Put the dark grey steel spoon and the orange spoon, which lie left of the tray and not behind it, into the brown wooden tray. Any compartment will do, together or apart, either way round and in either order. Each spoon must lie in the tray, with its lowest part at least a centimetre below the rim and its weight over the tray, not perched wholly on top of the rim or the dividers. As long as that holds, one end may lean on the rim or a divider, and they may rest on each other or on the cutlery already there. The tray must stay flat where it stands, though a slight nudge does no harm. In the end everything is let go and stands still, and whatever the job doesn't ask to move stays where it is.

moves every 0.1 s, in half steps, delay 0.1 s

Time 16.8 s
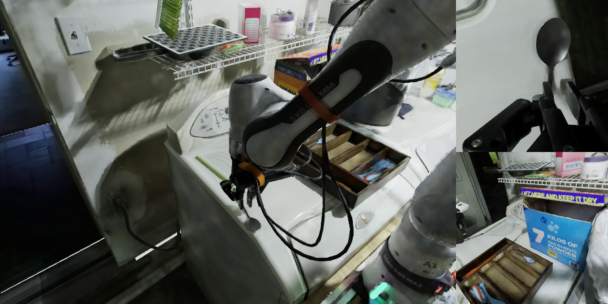C536 R509637373501600497406500467022e592501329

R506528513507498502500
R506528513507498502500
R508528512507498502500
R508526512506498500500
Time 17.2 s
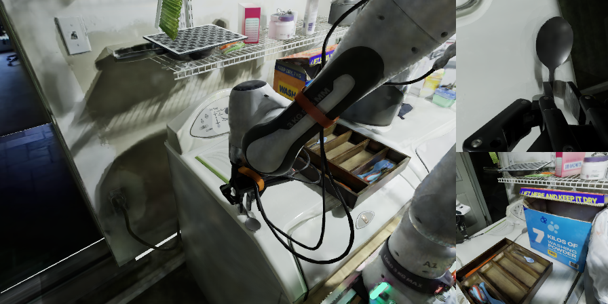C536 R508640373501600497406500466022e590501332

R507522510506498500500
R505520511507498502500
R503518512507498502500
R505516511507498502500
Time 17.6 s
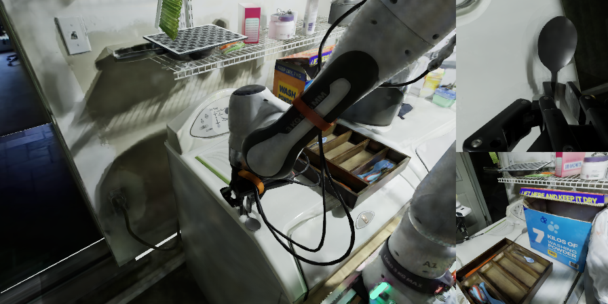C536 R509642373501600497406500466022e588501334

R505512511507498502500
R505510511507498502500
R507508510507500502500
R507508510507500502500
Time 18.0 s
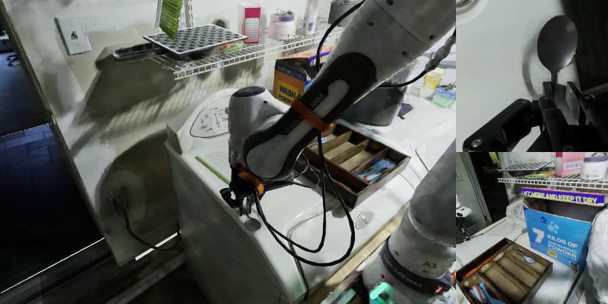C536 R508643373501600497406500466022e588501334

R507508509506500500500
R510508506
R509508504
R511506503
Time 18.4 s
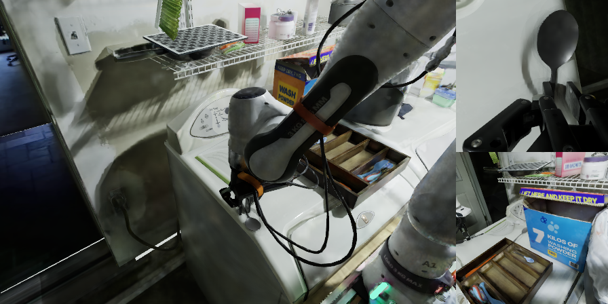C536 R508643374500600500406500466022e588501334

R511506503
R511506503
R511506501500500500478
R511506501500500500478
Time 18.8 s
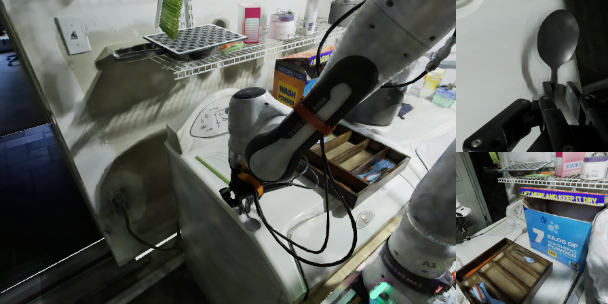C536 R508643374500600500406500466021e588501334

R511508501500498500481
R508508500500498500491
R508506498500498500495
R508506498500498500495
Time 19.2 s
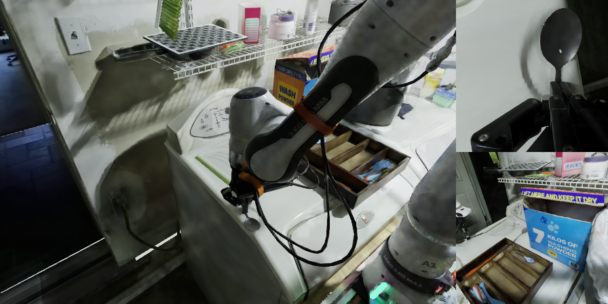C536 R508643375500600500406500466005e588501333

R508506498500498500495
R508506498
R508506498
R508506498
R508506498
R510470499
R510432499
R530388512500496500495
R549348526500492500495
R583352549499486502495
R609372561499482504495
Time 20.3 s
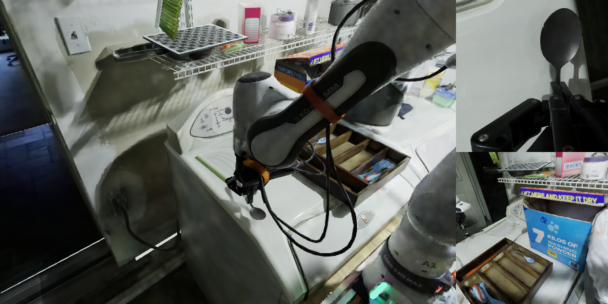C536 R513633378502600501406502465005e595501327

R632412569497480505495
R647446570497478503495
R654472573497478503495
R655484577496476501495
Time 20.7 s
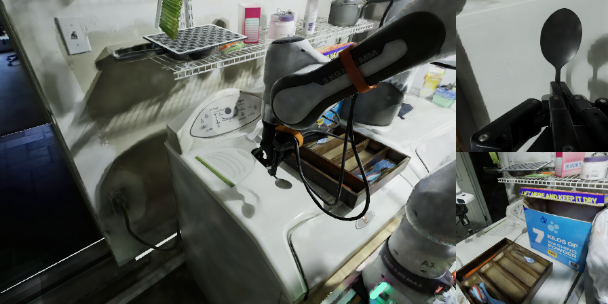C536 R531621391501600501409502459005e607502316

R651490578496476501495
R649494578496476501495
R635500572497476503495
R622504565499478502495
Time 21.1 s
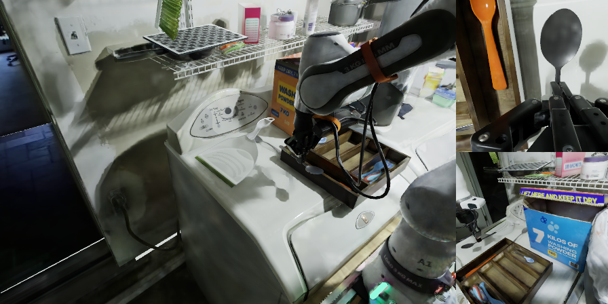C536 R554622405502600501413502451005e611503314

R590512551499480502495
R563520540501484504495
R530516525499488502495
R512510513499490502495
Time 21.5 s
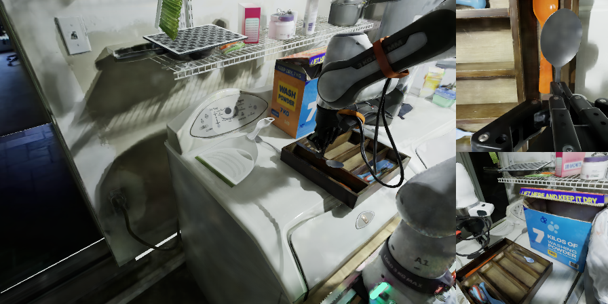C536 R569624412501600500416501445005e611503315

R500502508499492502495
R498496509501494502495
R498492509501494504495
R498492509501494504495
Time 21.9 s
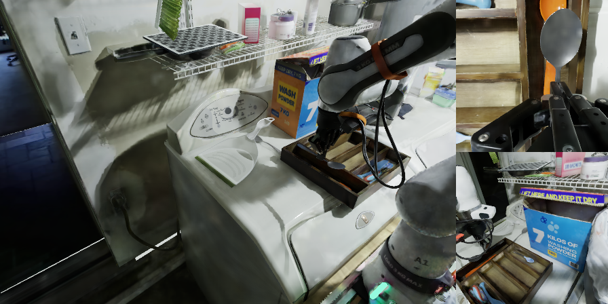C536 R570626413502600500417501444005e610503316

R498492507
R497492505
R495492504
R494494502
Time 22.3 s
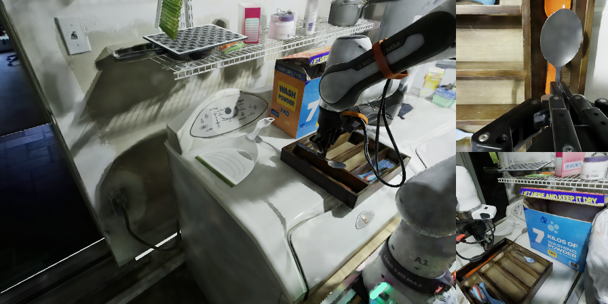C536 R571626414501600500418501442005e610503316

R494496500
R493498498
R495498495
R497498497
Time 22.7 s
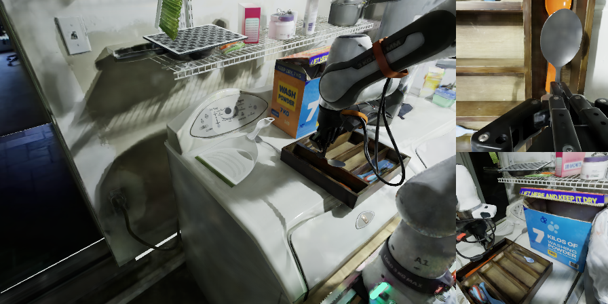C536 R570625414500600501419501442005e611503317

R497500497
hold
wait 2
R501520496
R503536495
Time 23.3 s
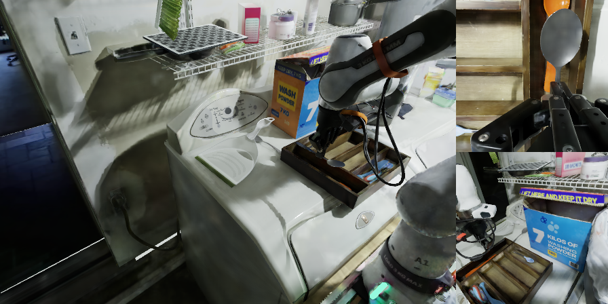C536 R570625414500600501419500442005e611503317

R503542495
R501552498
R502552499
R500548500
